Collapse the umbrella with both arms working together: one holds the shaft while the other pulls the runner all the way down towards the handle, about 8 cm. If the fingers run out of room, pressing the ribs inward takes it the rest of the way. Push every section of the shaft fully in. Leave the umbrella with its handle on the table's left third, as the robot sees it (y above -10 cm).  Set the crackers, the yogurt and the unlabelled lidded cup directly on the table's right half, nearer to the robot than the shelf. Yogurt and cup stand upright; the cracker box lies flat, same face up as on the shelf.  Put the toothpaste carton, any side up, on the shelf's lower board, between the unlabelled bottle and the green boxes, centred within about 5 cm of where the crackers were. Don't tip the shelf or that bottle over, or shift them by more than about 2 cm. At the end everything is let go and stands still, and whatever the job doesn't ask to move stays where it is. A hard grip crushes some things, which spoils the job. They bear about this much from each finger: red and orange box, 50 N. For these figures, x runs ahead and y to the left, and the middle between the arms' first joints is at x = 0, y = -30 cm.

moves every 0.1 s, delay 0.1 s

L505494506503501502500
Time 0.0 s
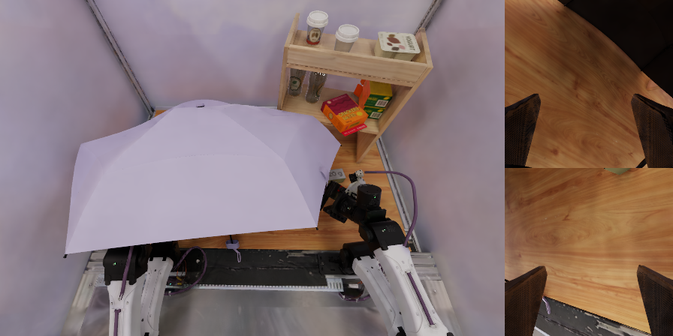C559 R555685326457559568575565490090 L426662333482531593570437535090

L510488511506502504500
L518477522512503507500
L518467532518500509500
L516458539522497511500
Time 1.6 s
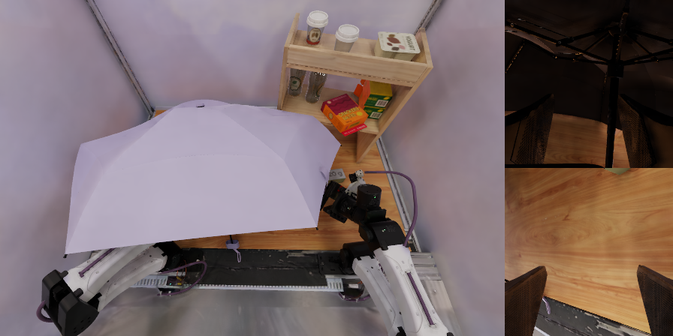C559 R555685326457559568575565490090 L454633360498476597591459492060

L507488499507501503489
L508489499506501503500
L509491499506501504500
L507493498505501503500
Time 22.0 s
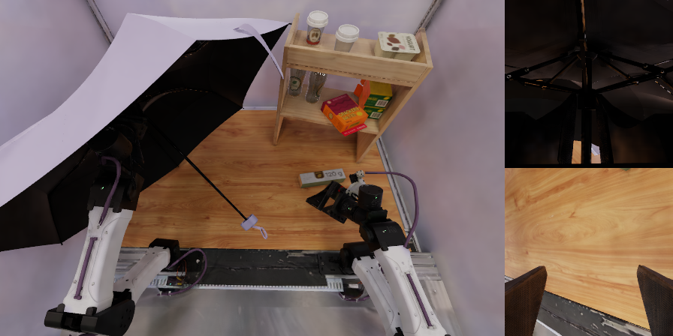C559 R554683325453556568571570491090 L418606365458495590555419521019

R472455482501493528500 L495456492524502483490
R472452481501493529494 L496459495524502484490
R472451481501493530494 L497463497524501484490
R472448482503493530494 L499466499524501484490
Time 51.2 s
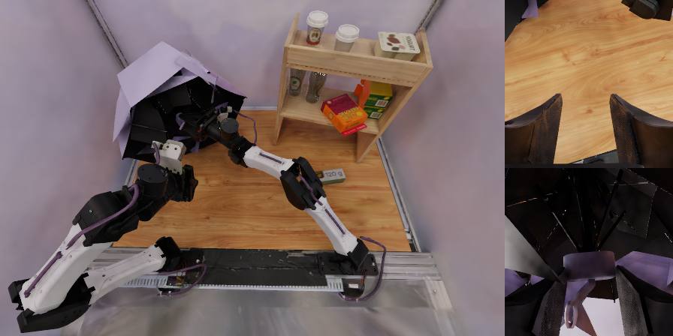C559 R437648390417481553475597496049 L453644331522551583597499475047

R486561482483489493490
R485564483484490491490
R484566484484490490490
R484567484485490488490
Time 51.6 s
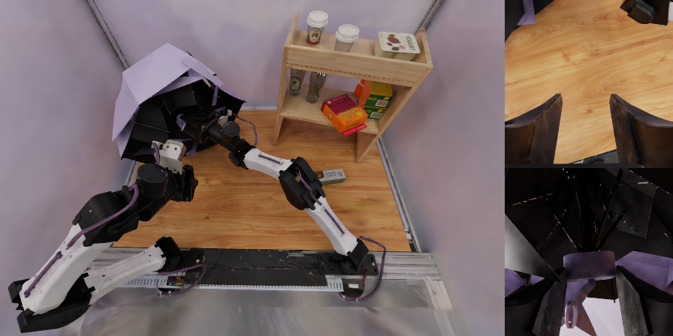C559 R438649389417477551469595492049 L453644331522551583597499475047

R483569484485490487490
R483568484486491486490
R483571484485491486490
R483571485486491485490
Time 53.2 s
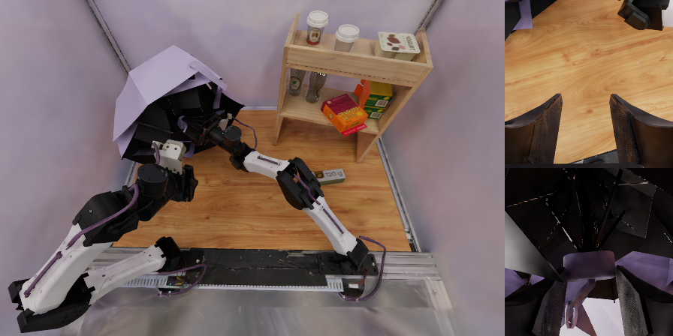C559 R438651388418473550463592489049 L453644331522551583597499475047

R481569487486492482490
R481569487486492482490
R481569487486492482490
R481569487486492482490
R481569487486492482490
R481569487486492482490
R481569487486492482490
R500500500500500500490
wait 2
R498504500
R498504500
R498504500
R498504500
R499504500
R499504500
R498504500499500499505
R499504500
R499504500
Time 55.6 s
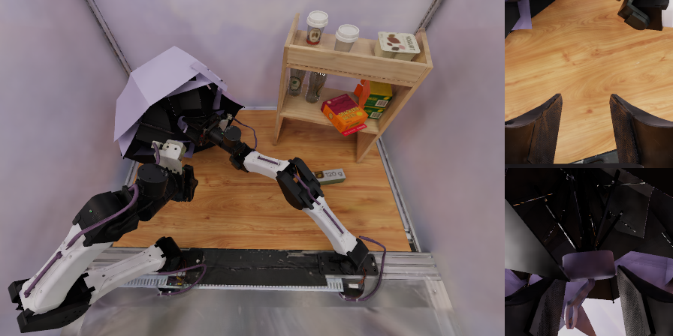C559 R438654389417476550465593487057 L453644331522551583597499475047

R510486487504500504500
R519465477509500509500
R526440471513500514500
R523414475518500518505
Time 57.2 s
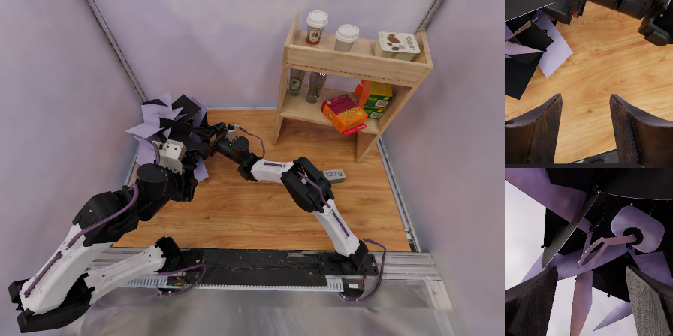C559 R446656378416478549467593486069 L453644331522551583597499475047

R528512475501501501506
R530526475498502497500
R534522477499503495507
R537515479500504494507
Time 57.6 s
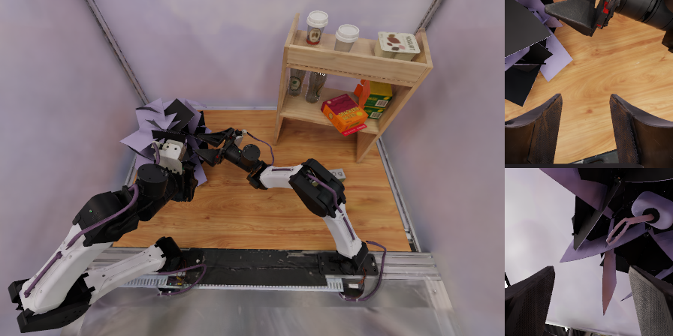C559 R454655368416476548466593488075 L453644331522551583597499475047

R539510482501505494505
R538508487501505493506
R535512494500506493506
R530518498499505491505
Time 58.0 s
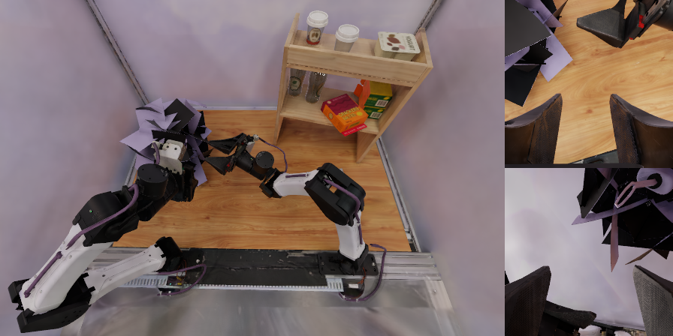C559 R464652360416477548469595490082 L453644331522551583597499475047

R526523503498505491500
R521526505497505491500
R515530506495504491500
R512532505494503491500
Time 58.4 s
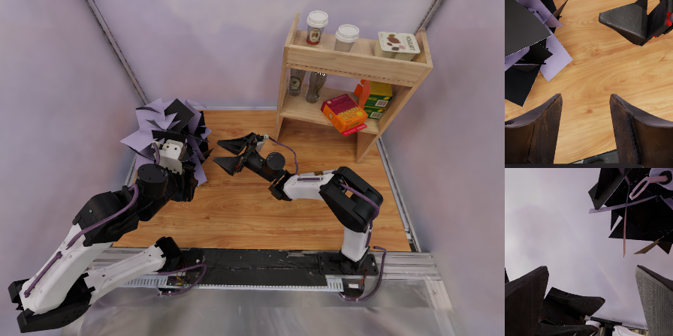C559 R472648357417477550471595495087 L453644331522551583597499475047

R511532506494503491500
R512532506494503491500
R512530506494503491500
R513530505494503491500
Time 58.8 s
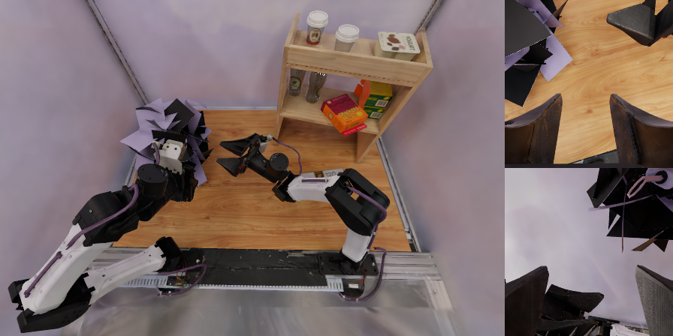C559 R475648356417479551473596496087 L453644331522551583597499475047

R511531505494503491500
R508532506494502492500
R505533508494502493500
R504534509494502493500
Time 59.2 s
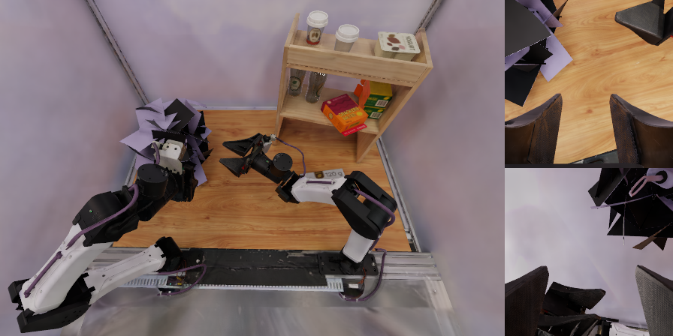C559 R477647355417480552474597497087 L453644331522551583597499475047

R504534509493502493500
R504534508493502493500
R503531508494502494500
R500524505495501495500
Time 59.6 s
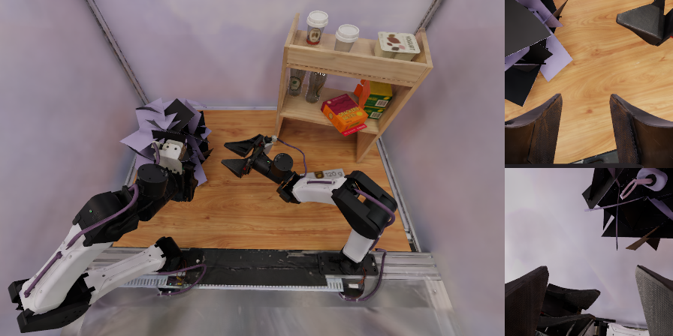C559 R478650356417482553476597495087 L453644331522551583597499475047

R498517504497500497500
R498513503498500498500
R499507501
hold
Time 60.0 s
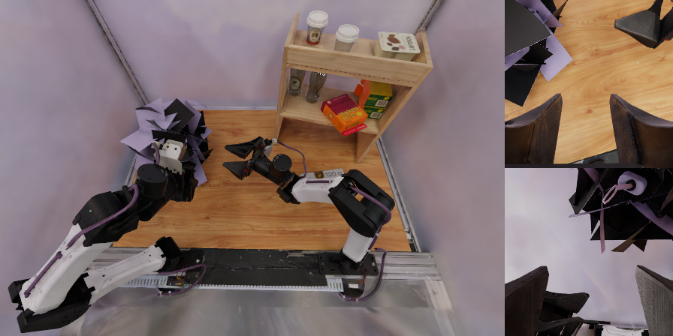C559 R478656357417488554480598492087 L453644331522551583597499475047

R500497499
R500497499
R500497500
R500497499
R500497499
R500497500
R500497500
R500497500
R500497500
R500497500
R501498501502501499500
R503498502503502498500
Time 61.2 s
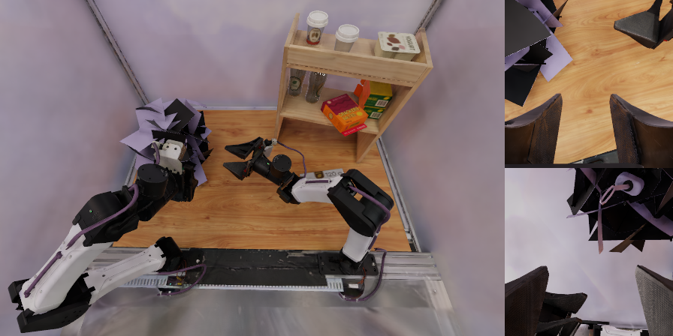C559 R478656357417488554481598491087 L453644331522551583597499475047

R505499504505503496500
R507499506507505494500
R510499507509507492500
R512498508511508491500
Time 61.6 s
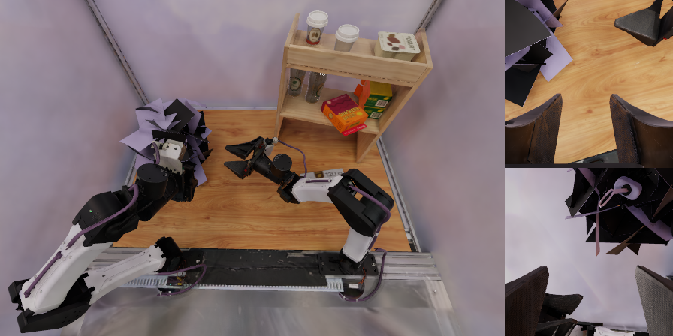C559 R478657358417488555484599497087 L453644331522551583597499475047

R515497510513510489500
R518495511515511487500
R520495513517513485500
R522497513518513483500
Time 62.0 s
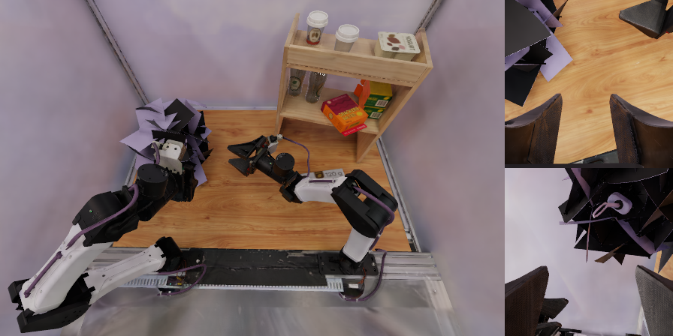C559 R481657360420489559492599508087 L453644331522551583597499475047

R524499515519514481500
R526501516519515479500
R529502517520516477500
R531502516520517475500
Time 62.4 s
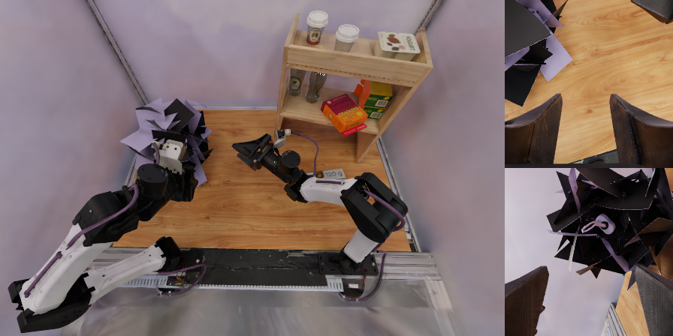C559 R487657364426489566511595528087 L453644331522551583597499475047

R534503517521517473500
R536504517521517471500
R539505517521518469500
R542506516520518467500
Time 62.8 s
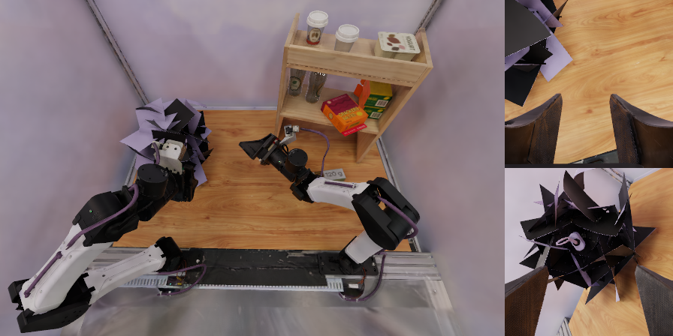C559 R495657369433491574537582544087 L453644331522551583597499475047

R544506515519518465500
R547505515519518464500
R549506514518518462500
R551507512517518461500
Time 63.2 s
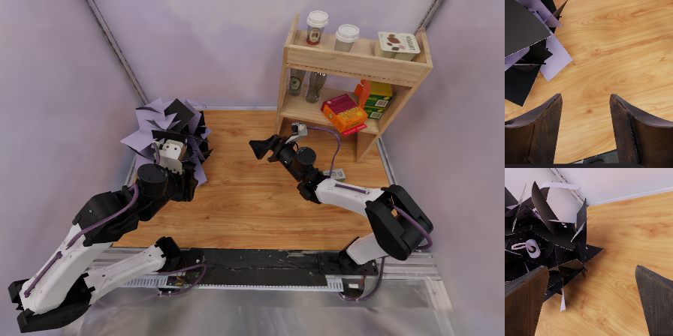C559 R507658373443493582565556550087 L453644331522551583597499475047

R552507510515518460500
R554506508514518459500
R555505506513518458500
R556505504512517457500
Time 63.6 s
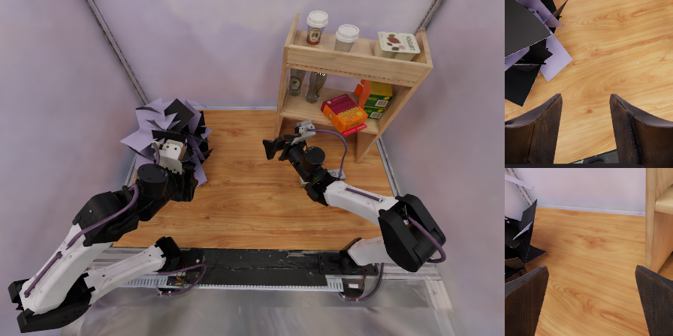C559 R518658376453496588585525547087 L453644331522551583597499475047

R556505502510517457500
R556505500508517456500
R555504498507516456500
R554503495505516457500
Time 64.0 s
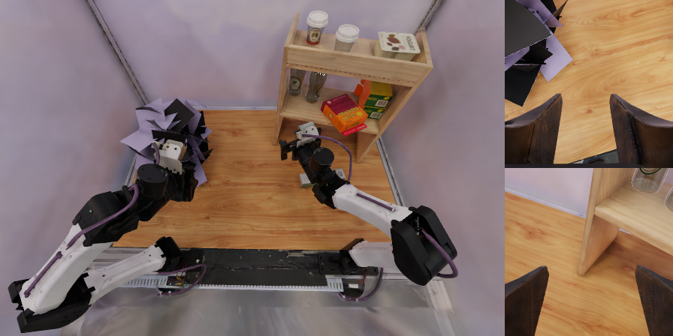C559 R535658378467499594593480532087 L453644331522551583597499475047

R554502493504515457500
R552501492502515458500
R550501490501514459500
R548501489500514460500
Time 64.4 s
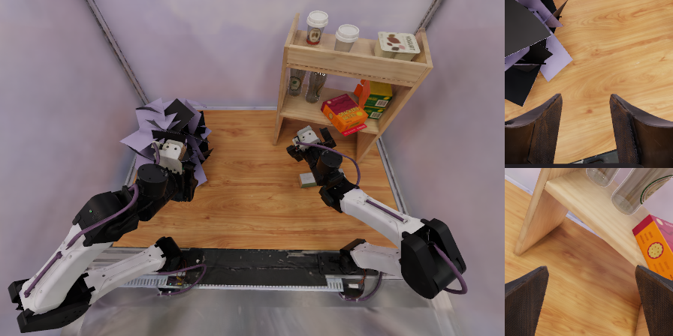C559 R549656377480502598581444518087 L453644331522551583597499475047

R545502488498513461500
R543501487497513462500
R540500487496512464500
R538501486495511465500
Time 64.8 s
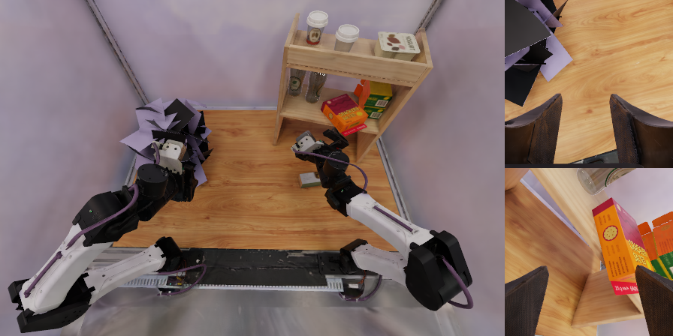C559 R559655375491505599561422509087 L453644331522551583597499475047

R535501486495511467500
R532501486494510470500
R528502486494509472500
R526502487494508475500
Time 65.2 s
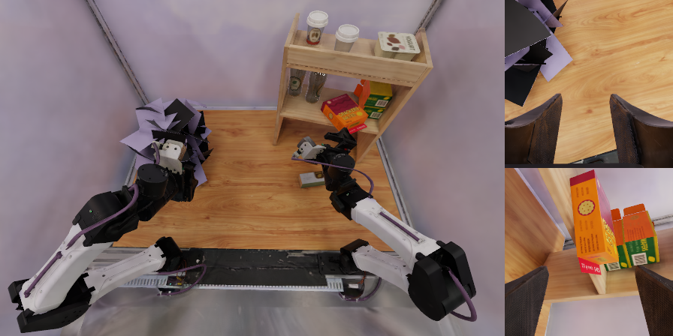C559 R569653371502507600532405506087 L453644331522551583597499475047

R524503487494508477500
R521503489494507480500
R518503490494507483500
R515504491494506486500
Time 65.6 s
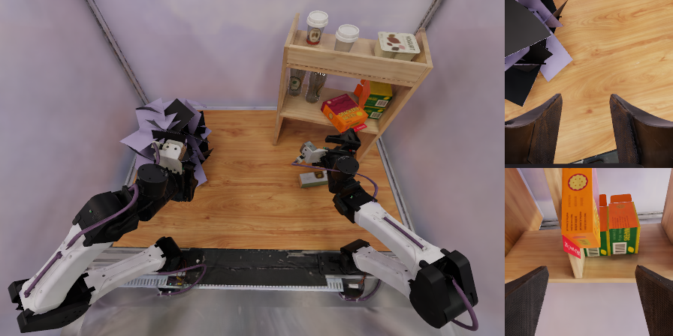C559 R575651369509508599512401507087 L453644331522551583597499475047

R513505492495505489500
R511505493495504492500
R509506494496504495500
R507506495497503497500
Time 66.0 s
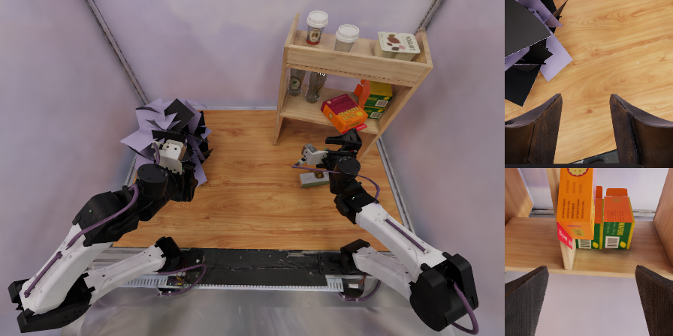C559 R577651368512509599502400509087 L453644331522551583597499475047

R505506496497503499500
R505506496498503499500
R505505496498503500500
R504504496
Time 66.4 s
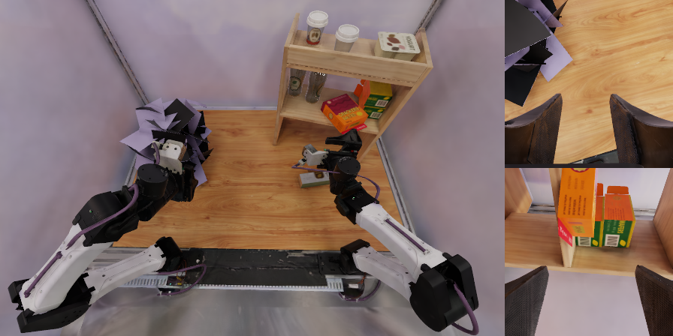C559 R578651367514510599500401510087 L453644331522551583597499475047

R502503497
R501502498
R500502500
hold
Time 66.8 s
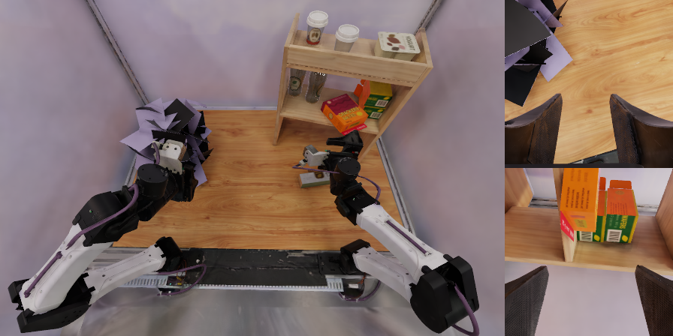C559 R579652366516511598500401512087 L453644331522551583597499475047

hold
hold
R498505509502499500500
R497509517505500500500
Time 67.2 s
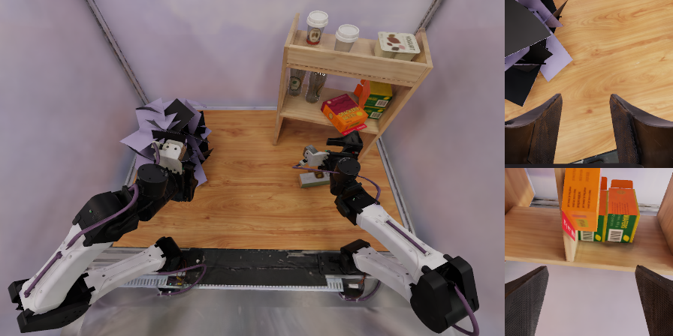C559 R579652366516512598500401512087 L453644331522551583597499475047

R496513530507500499500
R497511538509500499500
R499498539511499499495
R500487536512498500495
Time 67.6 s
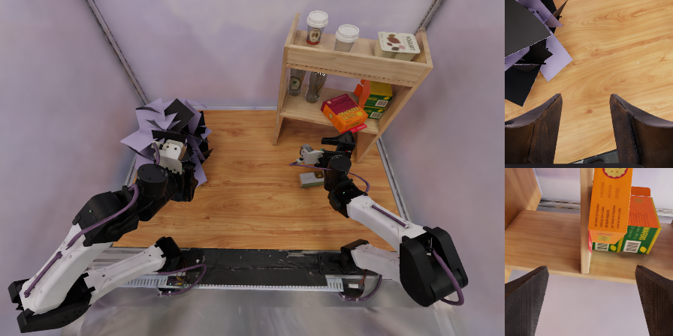C559 R579662374519513597499401514086 L453644331522551583597499475047

R498476526512497501500
R497470525512497501500
R496470525510497501500
R498475525508497500500
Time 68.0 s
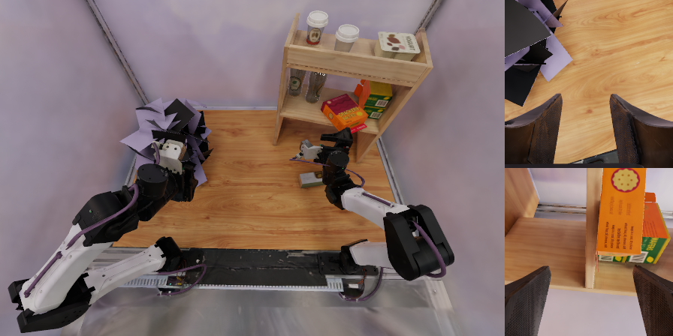C559 R580663381519509598500400510082 L453644331522551583597499475047

R498480522506497499500
R498482519506497499500
R497482518506497499500
R497481518506498499500
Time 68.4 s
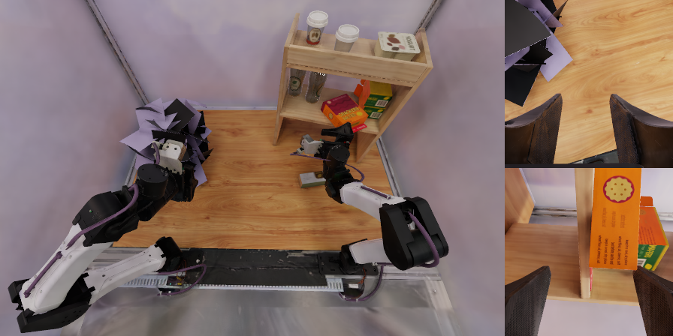C559 R581662385519508598500400509082 L453644331522551583597499475047

R497481518506498499500
R497480518506498499500
R498481515506498499500
R498482512506498499500
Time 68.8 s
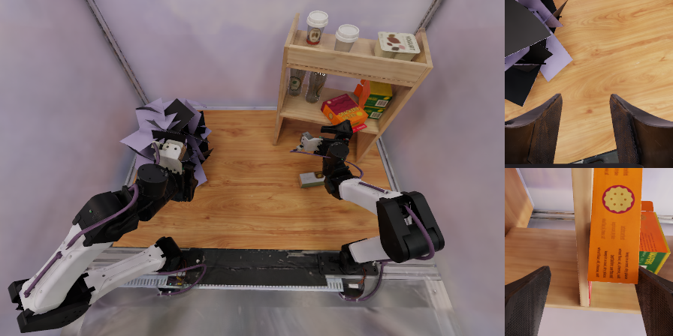C559 R581662388519508598500400508082 L453644331522551583597499475047

R497482510506498499500
R496482509505498499500
R496482509505498499500
R496482509505498499500
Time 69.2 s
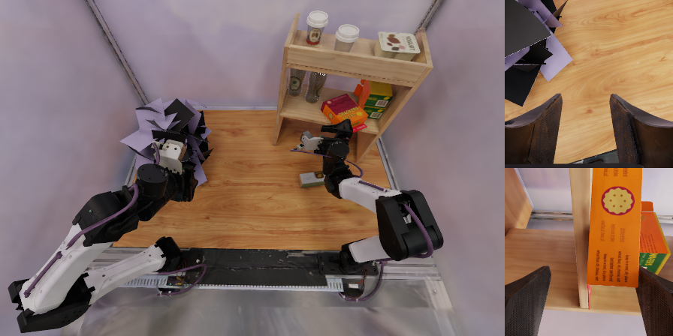C559 R581661389519507598500400508082 L453644331522551583597499475047

R497485507504498499500
R499492504503499499500
R500497502
hold
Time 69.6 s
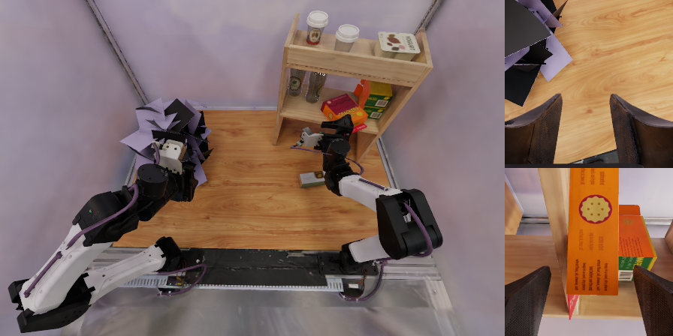C559 R581658391518503598499400504082 L453644331522551583597499475047

hold
hold
hold
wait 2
R500500499500500501460
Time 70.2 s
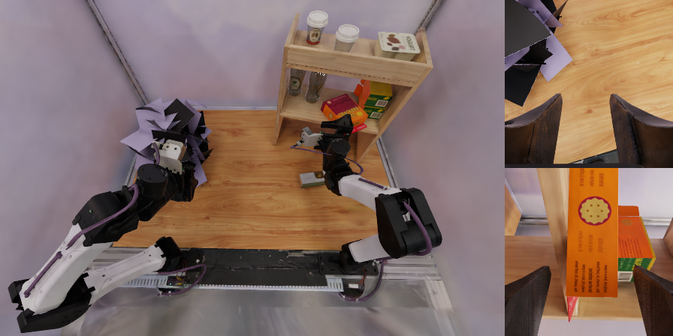C559 R581658391517503598499400503082 L453644331522551583597499475047

R500500499500500501460
R500500499500500501460
R500500500500500501487
R500500499500500501490
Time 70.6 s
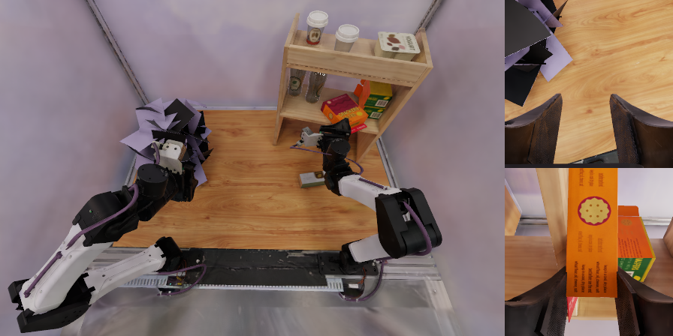C559 R581657391517503598499400503041 L453644331522551583597499475047

R500500499500500501491
R500500500500500500492
R500500500500499500492
hold
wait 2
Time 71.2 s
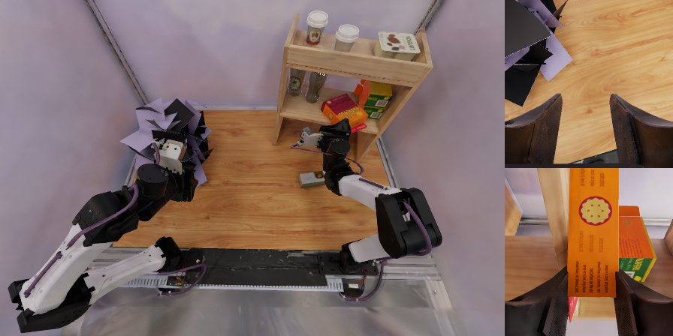C559 R581658391517503598499400503039 L453644331522551583597499475047

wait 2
R499494498
R499488496
R496487486
R493487477
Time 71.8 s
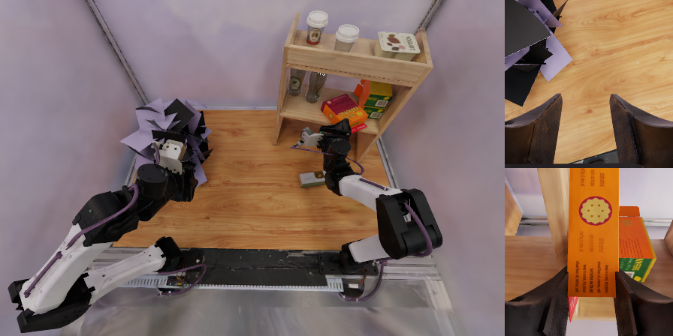C559 R581657391517504599499400504039 L453644331522551583597499475047

R490489465
R488495456
R490501458
R493504457499504500490
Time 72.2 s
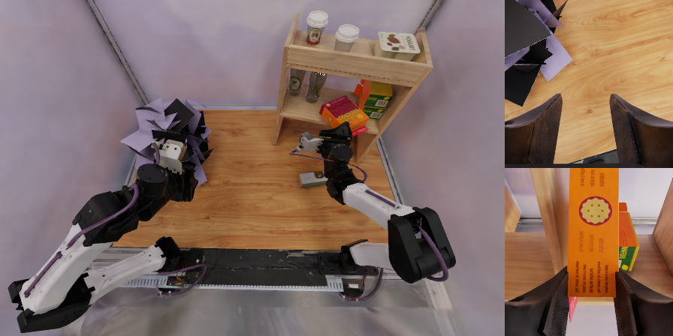C559 R577653382514503599499400503039 L453644331522551583597499475047

R495506456499506500490
R495508451499506500490
R499508463499506500490
R507515465498511500490
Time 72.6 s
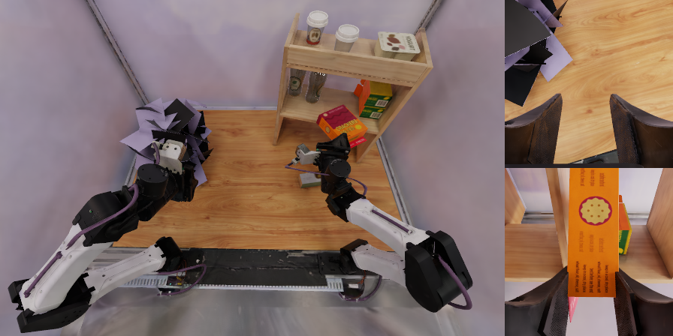C559 R573653369514502599500400502039 L453644331522551583597499475047

R513523465497516500490
R513532460495518500490
R518535460496521501490
R525535462497525502490
